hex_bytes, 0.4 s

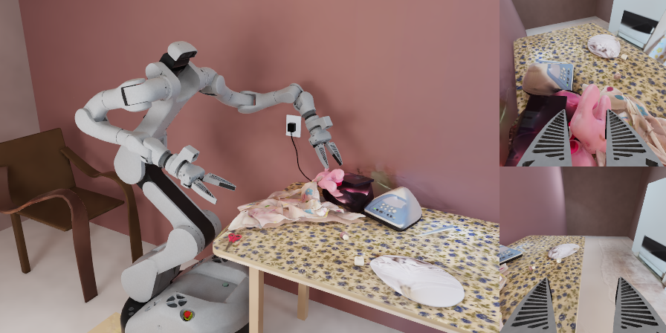R -91 635 1457, 83 35 -43, -46 0 -89, 119. L 375 681 1899, 36 72 -59, -85 0 -53, 70. Base. Camera 887, 0 34 94, 100 0 0

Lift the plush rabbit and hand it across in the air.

8008008008008008000317EB7F8A518188017DC6D1800800800
